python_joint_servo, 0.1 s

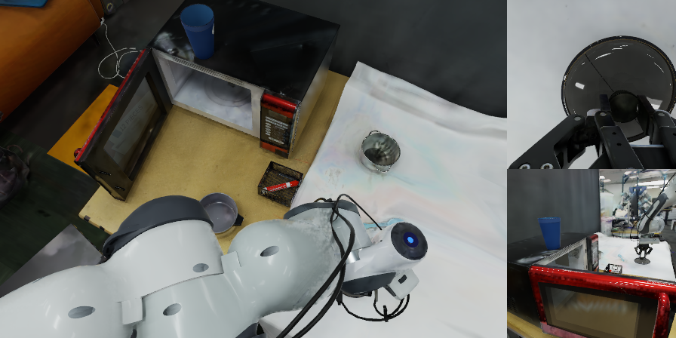R joints -30 63 -2 -83 4 146 23, 587 -361 41, 0 0 -100, 85 52 0, 32. Camera 297 -242 955, 35 29 -89, 64 -77 0
arm.servo_j([-0.518, 1.108, -0.033, -1.456, 0.068, 2.557, 0.407])
arm.gripper.move(0.032)

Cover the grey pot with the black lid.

arm.servo_j([-0.468, 0.864, -0.013, -1.780, 0.038, 2.639, 0.293])
arm.gripper.move(0.000)
